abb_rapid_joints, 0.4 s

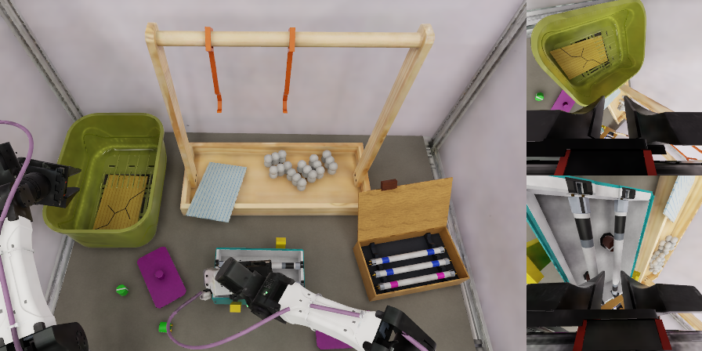R joints 60 103 73 -33 22 -40, 275 0 102, 52 18 -84, 85 2 53, 33. L joints 24 98 112 -62 10 -61, 418 426 313, 66 11 -74, 75 -19 64, 40. Camera 4 -2 1050, 50 0 -86, 1 -100 1
T_ROB_R: MoveAbsJ [60.2,102.7,73.4,-33.2,22.4,-39.7], vmax, fine, tool0;
T_ROB_R: g_MoveTo 32.9;
T_ROB_L: MoveAbsJ [24.2,98.1,112.1,-61.9,10.4,-61.3], vmax, fine, tool0;
T_ROB_L: g_MoveTo 39.8;

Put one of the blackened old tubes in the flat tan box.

T_ROB_R: MoveAbsJ [58.4,107.0,75.9,-31.5,22.4,-39.3], vmax, fine, tool0;
T_ROB_R: g_MoveTo 33.9;
T_ROB_L: g_MoveTo 39.7;
